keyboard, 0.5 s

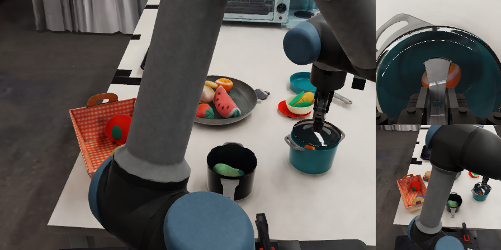R 307 617 892, 0 100 0, -38 0 -93, 12. Camera 737, 0 57 82, 100 0 0

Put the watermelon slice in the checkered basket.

> a1 r1 z18
